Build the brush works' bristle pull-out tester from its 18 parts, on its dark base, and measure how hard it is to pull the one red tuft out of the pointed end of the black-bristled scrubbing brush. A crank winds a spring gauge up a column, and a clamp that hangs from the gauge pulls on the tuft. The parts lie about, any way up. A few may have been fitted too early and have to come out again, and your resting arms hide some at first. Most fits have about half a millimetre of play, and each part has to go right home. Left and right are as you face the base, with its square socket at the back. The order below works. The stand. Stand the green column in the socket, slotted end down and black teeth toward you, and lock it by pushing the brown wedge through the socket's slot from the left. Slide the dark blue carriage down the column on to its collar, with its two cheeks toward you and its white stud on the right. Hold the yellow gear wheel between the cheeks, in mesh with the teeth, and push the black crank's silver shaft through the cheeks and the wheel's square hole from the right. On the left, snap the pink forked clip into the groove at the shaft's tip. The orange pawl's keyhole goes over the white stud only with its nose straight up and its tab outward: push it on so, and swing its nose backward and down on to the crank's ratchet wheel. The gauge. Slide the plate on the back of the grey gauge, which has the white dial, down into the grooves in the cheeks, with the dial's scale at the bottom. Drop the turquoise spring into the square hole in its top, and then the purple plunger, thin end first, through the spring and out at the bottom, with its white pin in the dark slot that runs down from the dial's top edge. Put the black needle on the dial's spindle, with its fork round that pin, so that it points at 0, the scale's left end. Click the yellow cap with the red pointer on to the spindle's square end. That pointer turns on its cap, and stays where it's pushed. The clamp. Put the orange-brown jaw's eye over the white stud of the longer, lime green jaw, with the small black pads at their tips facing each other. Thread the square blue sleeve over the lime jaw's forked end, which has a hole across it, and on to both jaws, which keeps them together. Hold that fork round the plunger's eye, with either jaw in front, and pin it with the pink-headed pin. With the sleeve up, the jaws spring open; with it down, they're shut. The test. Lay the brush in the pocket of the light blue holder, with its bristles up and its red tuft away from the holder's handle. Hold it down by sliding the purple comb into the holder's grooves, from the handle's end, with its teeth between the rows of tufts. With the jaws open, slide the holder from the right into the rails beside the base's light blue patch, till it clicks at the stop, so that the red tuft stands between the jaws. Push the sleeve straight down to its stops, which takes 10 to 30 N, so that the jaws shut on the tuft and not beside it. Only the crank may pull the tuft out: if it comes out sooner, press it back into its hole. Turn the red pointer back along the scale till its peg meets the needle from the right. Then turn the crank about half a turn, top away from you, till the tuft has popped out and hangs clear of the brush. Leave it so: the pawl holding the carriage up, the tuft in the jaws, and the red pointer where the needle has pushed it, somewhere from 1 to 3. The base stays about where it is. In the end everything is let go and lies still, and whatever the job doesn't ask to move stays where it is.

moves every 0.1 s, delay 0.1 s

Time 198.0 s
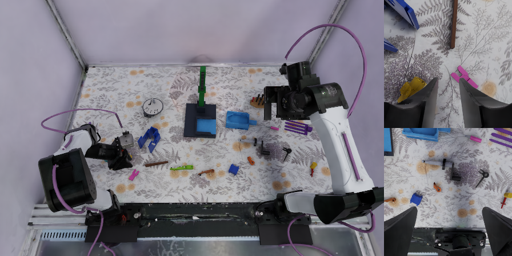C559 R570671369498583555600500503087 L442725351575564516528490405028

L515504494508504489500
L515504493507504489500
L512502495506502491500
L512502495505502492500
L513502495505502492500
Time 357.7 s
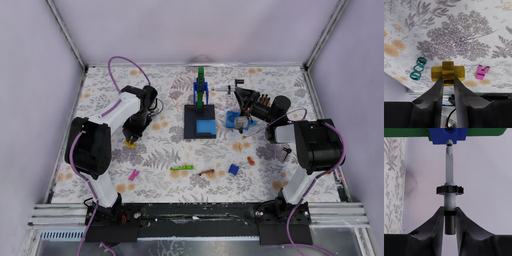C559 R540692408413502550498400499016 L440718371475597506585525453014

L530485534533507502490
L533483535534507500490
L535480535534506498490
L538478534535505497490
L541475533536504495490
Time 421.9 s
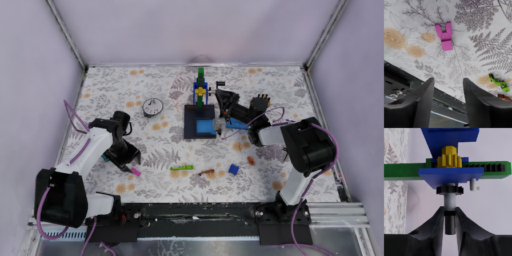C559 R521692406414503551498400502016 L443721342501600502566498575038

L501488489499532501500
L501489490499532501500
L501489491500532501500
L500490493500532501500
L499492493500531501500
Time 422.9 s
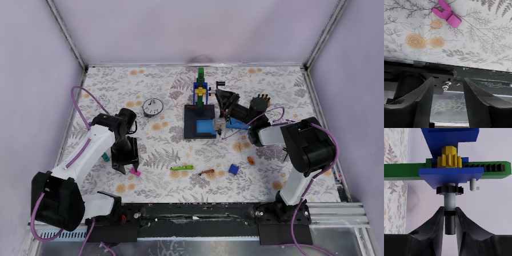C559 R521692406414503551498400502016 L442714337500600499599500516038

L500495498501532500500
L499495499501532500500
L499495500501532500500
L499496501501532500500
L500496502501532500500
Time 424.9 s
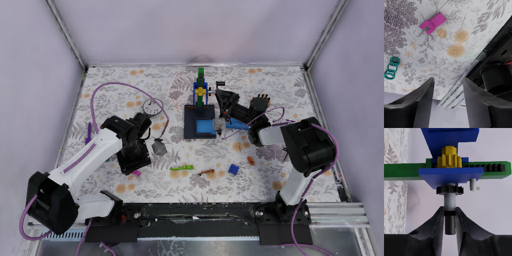C559 R521692406414503551498400502016 L443712338500600500533500406038

L504513505500532501500
L506513506501532500500
L507514507501532500500
L508515507501532500500
L509516507501531500500
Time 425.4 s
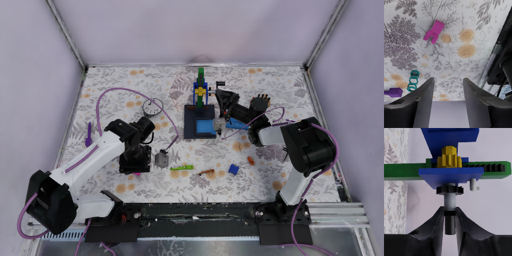C559 R521692406414503551498400502016 L445714339500600499499499400038

L509519506501531500500
L510521506501531500500
L509522506501528500500
L509520506501523500500
L508519505501519500500
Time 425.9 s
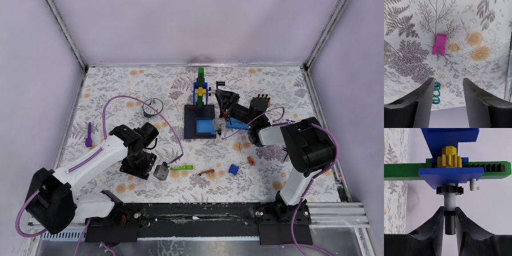C559 R521692406414503551498400502016 L447719340500600499467499406038

L506515504501513500500
L504515502501510501500
L503515501500507501500
L503517500500507501500
L503517500500506501500
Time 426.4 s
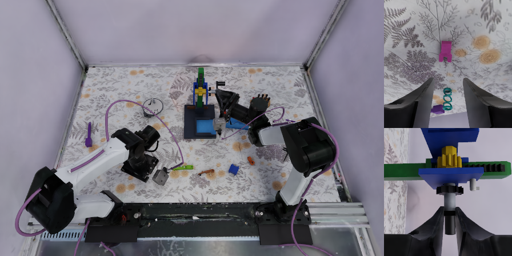C559 R521692406414503551498400502016 L449723341500600500456501410038

L503515500500505501500
L503512500500504501500
L502510500499504501500
L501509499499503501500
L501509498499503502500
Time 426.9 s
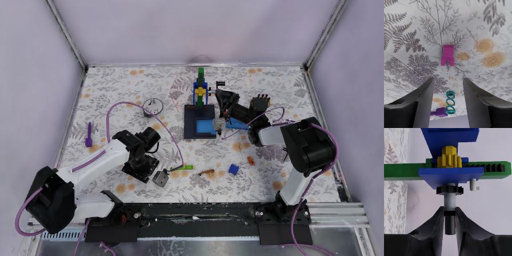C559 R521692406414503551498400502016 L449724341501600501453502412038

L500508498499502502500
L501505499
L500502501
hold
hold
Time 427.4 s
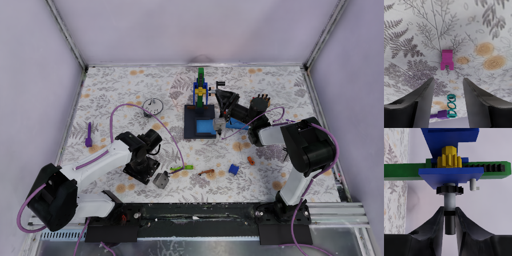C559 R521692406414503551498400502016 L449727341500600501451500413038

hold
hold
L499510499
L499518499
L500523500499500501500
L502520503
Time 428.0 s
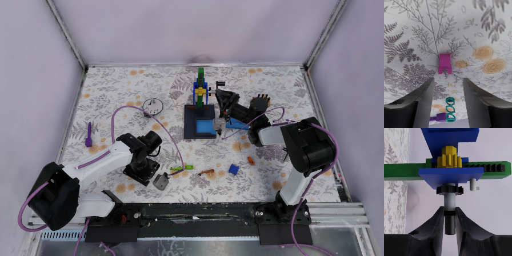C559 R521692406414503551498400502016 L448730340498600499451498413038

L504515506
L504512505502500498500
L504510504
L503508503
L503508503
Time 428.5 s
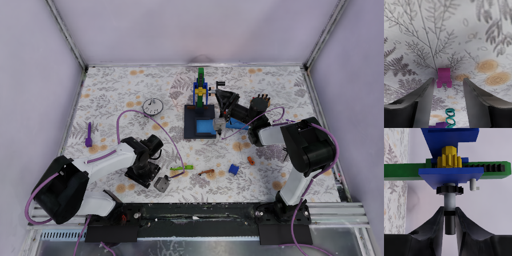C559 R521692406414503551498400502016 L448736340498600498451498413038

L502508503
L502507502
L502506502
L502503502
L502501502
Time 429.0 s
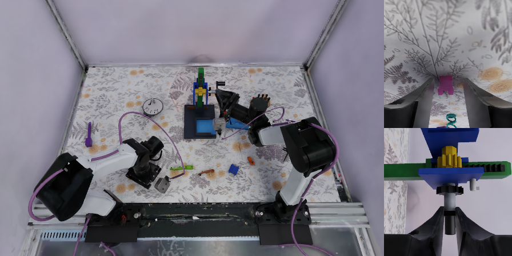C559 R521692406414503551498400502016 L449739341498600499451498413038

hold
hold
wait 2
L501500501501500500470
L501500501501500500470
L501500501501500500479
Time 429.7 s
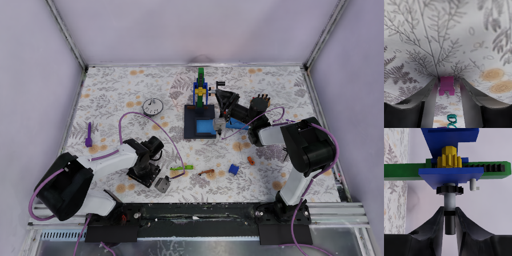C559 R521692406414503551498400501016 L449739341498600499451499413023

L500500500500500500494
L500500500500500500494
L500500500500500500494
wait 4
L500496499
L500492499
L500482499
L500472500
L506457504500497496490
L511447507500494492490
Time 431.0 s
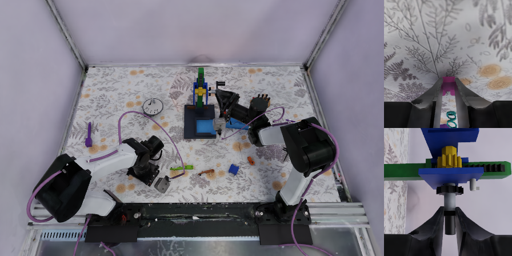C559 R521692406414503551498400501016 L449736341498600499451499413015

L515446507498489488490
L515450503496485484490
L517456501494482482490
L520459501493481480490
L524459505494480478490
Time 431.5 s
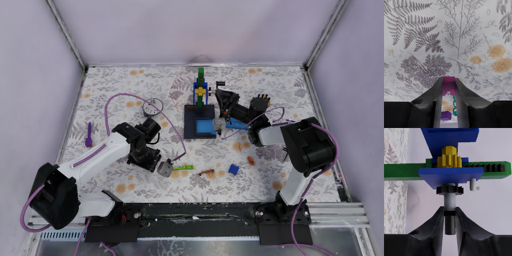C559 R521692406414503551498400501016 L455719346512599502461507408015

L526459508494480476490
L528459511494481475490
L529459513494482475490
L531458516494483474490
L532457519494483474490
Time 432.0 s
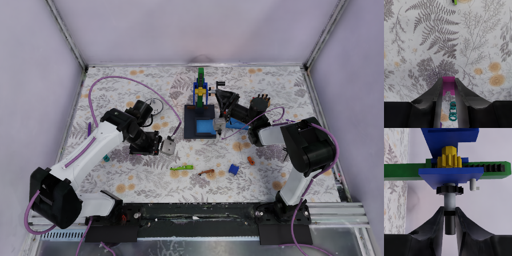C559 R521692406414503551498400501016 L462705352536593504484511402015

L533454523494484473490
L533452526494484472490
L534449531495485471490
L535447535496486470490
L537443541497488469490
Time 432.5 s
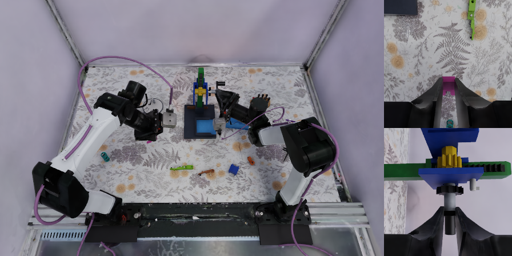C559 R521692406414503551498400501016 L471692362557582509506506400015

L537441545497489468490
L537439549497491468490
L536438551497492467490
L536439554497495467490
L535440555497497467490
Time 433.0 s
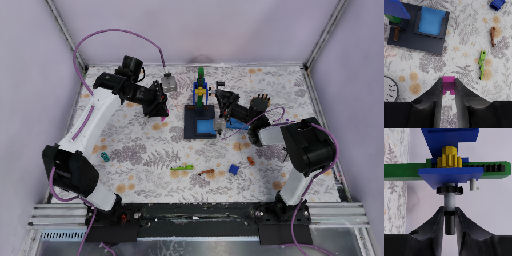C559 R521692406414503551498400501016 L482677380577562515521497402015

L531445552497499470490
L527450546498501473490
L523453541498503475490
L521458540499505476490
L520463542499507476490
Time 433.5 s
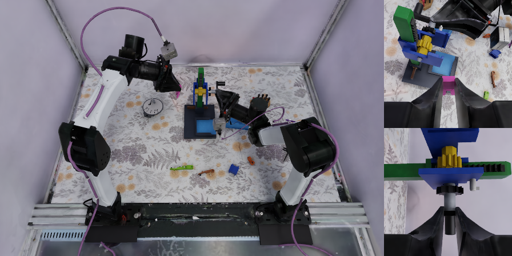C559 R521692406414503551498400501016 L492666399591539515523484404015

L518468540499508477490
L517480537498510479490
L515487533499512480490
L513490529500512482490
L507486519502510486490
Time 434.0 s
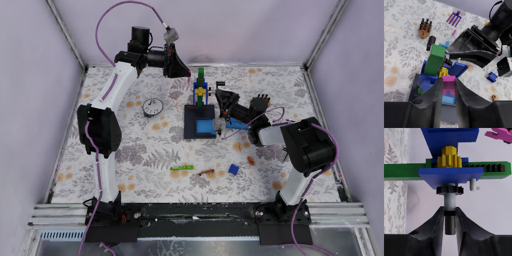C559 R521692406414503551498400501016 L500667415598520507512472405015

L502487509504508489490
L498485501507507491490
L497489498507506493490
L495497497505505495490
L495495497505504496490
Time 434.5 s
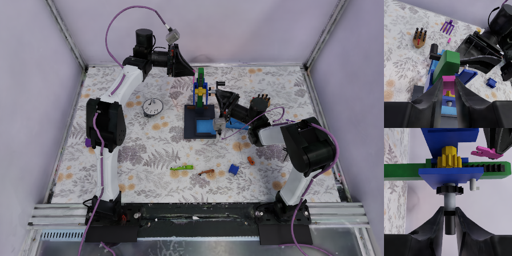C559 R521692406414503551498400501016 L503671419599511500503469405015

L495495497505503496490
L495495497504503497490
L494495497504502497490
L494491497505502497490
L494493497504502498490
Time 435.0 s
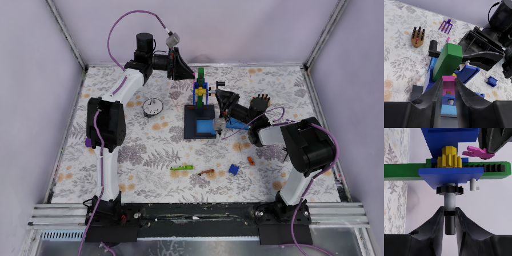C559 R521692406414503551498400501016 L503674418600509498501469405015

L495492496505502498490
L495489497505502498490
L495489497505501498490
L495489497504501498490
L495489497504501498490
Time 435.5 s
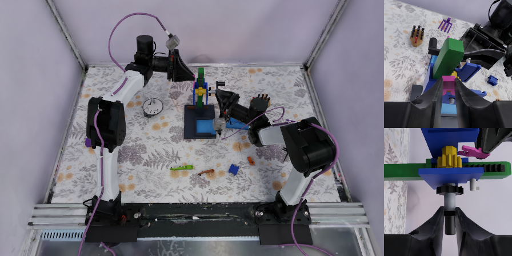C559 R521692406414503551498400501016 L503676418600508497500470405015

L494489498503500499490
L494489498
L495489498
L495489498
L495489498
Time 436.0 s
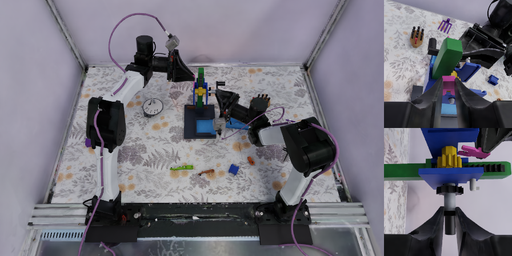C559 R521692406414503551498400501016 L503676417600508497499471404015

L497490498
L499491498
L500495498
L501498499
hold
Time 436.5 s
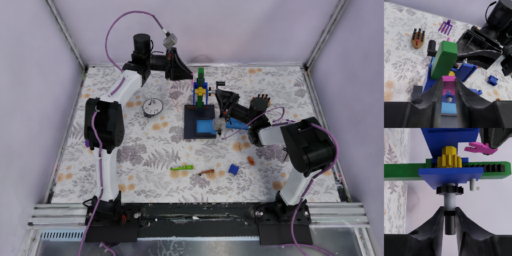C559 R521692406414503551498400501016 L501673417600508498500472404015

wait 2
R499500500
R498500500
R497500500
R496501500
R496501500
R495500500
R495500500
R495500500
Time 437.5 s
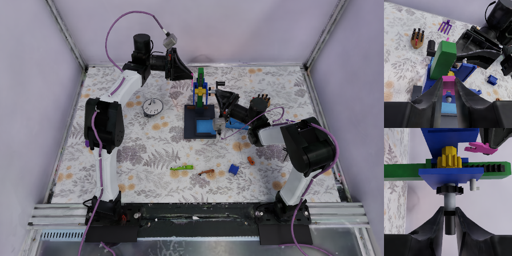C559 R520692406414503551498400501016 L501673417600508498500472404015

R495500500
R495500500
R496500500
R496500500 L501502500
R500500500500500500490 L501502500
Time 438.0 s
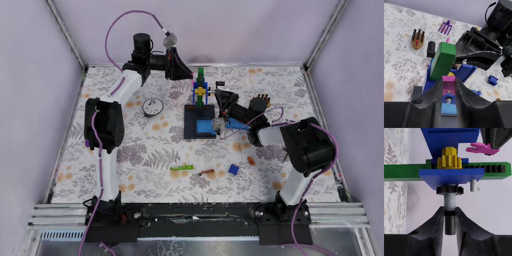C559 R520692406414503552498400502016 L501672417600507498500473404015

L501502500
hold
L501502500
hold
R500501500500499501490 L500502500
R499501500500500501490
R499501500500501502490
R499501500500500501490
R499501500499499500490
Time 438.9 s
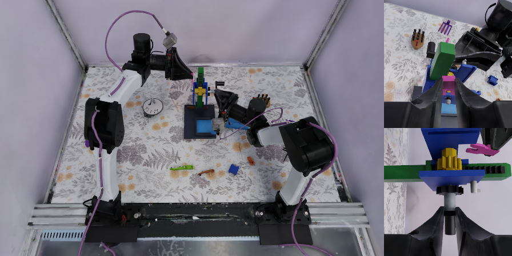C559 R520692406415502552498400501016 L501672417600507498500473404015

R499501499499500501490
hold
hold
R499501499
hold
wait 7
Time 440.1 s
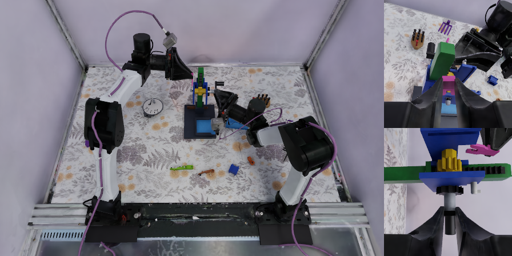C559 R519692406415501552499400501016 L501673417600507498500473404015

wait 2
L501502498502502500490
L502503496504504500490
L502503496504503500490
L501503497502503500490
L500502499
L500502498
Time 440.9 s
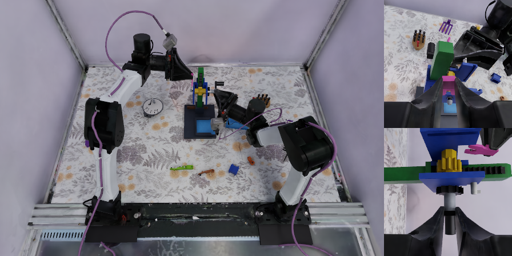C559 R519692406415501552499400501016 L501673417600507496498477403016

L500502499
hold
hold
hold
hold
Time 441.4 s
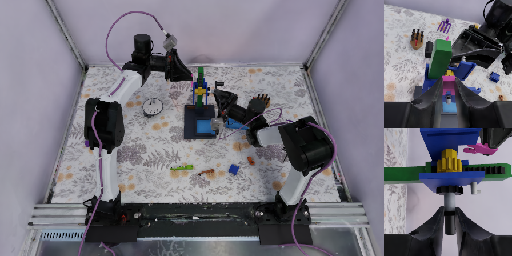C559 R519692406415501552499400501016 L501674416600507495497476403016

L501498501
L501497501
L501497500
hold
hold
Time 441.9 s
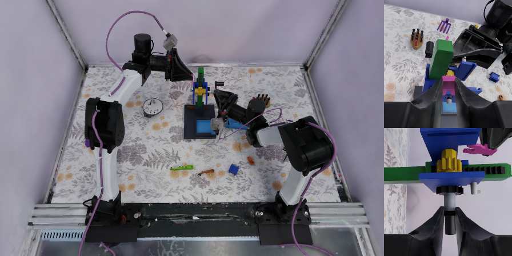C559 R519692406415501552499400501016 L501673416600507495497476403016

hold
L501502499
L502505497
L502505497
L501505498
L501504498
L500504498
L500504498
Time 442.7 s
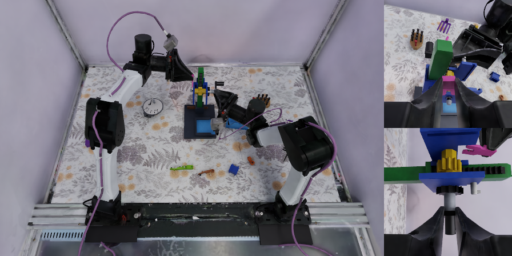C559 R519692406415501552499400501016 L502674416600507494496477403016

L500504498
L500502498
hold
L500497499
L500497499
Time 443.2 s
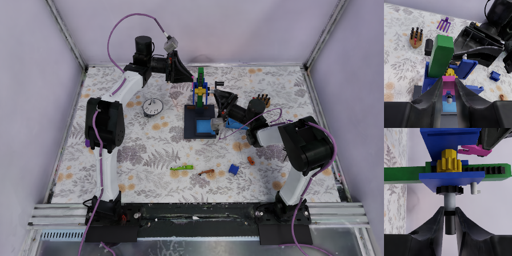C559 R519692406415501552500400501016 L502676416600507494496476403016

L500497499
L500497500
L500496500
L499496500
L499496500
L500496500
L499496500
L500496500
L499496500
L500496500
L500496500
L499497500
L500497500
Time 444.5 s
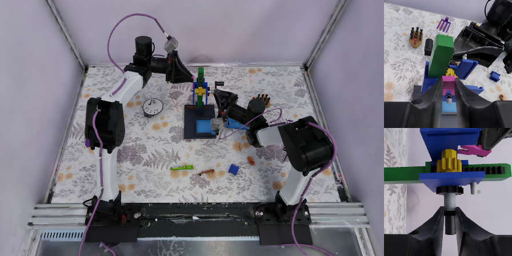C559 R519692406415501552500400501016 L502676416600507494496476403016

L500498500
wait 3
L499501499
L498502499
L499503498
L500505498
L501507498
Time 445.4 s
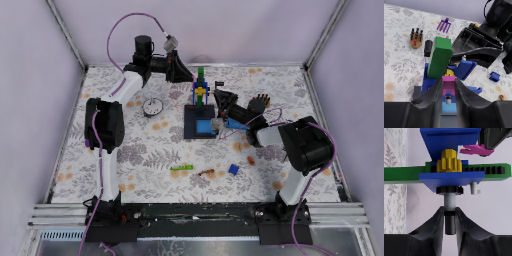C559 R519692406415501552500400501016 L502675415600507495496477403016

L501509498
L501511498
L501510498
L501509498
L501508498
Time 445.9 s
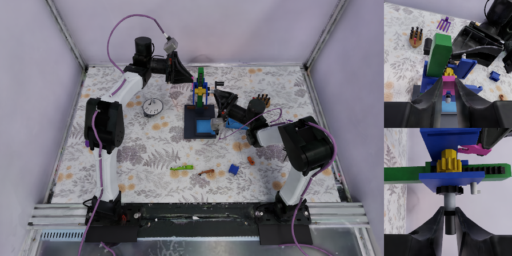C559 R519692406415501552500400501016 L502676415600508495497476403016

L501508498
L501509498
L501509497
L501509497
L501509497
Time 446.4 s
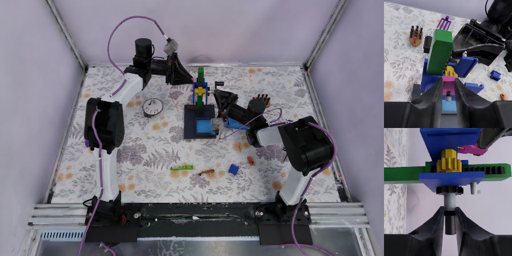C559 R519692406415501552500400501016 L502677415600508495497476403016

L501508498
L501508498
L500508497
L500510497
L501512497
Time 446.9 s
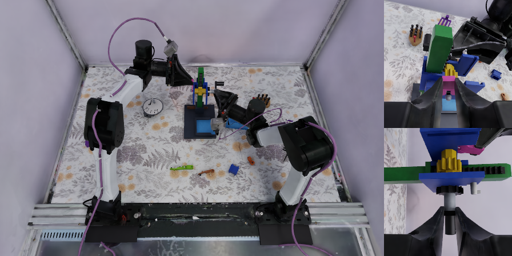C559 R519692406415501552500400501016 L501679414600508495497476403016

L501512497
L501513497
L501511497
L500509497
L500508497
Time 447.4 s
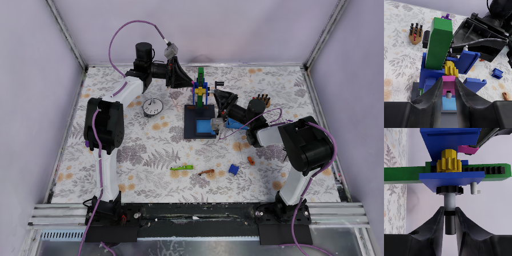C559 R519692406415501552500400501016 L501681414600507495497477403016

L501508498
L501508498
L501508498
L500508498
L501508498
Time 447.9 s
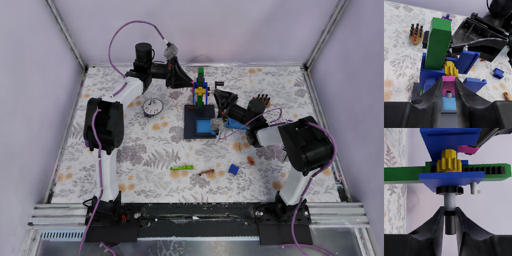C559 R519692406415501552500400501016 L501681414600507495497479402016

L501508498
L501506499
L501503499
L501502499
L501502500
L501502500
L501502500
L500502500
L501502500
L501502500
L500502500
L500502500
hold
L500502500
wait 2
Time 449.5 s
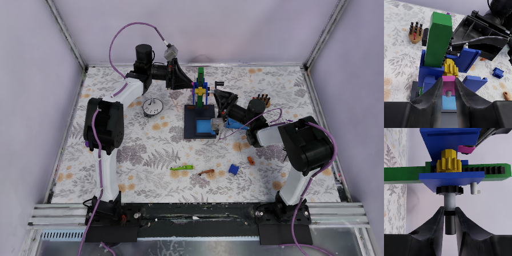C559 R519692406415501552500400501016 L501682414600507495497477403016

hold
L500503499
L500504499
L500504499
L500506499
L500506498
L500507498
L500507498
L500507498
L500507498
L500507498
L500507498
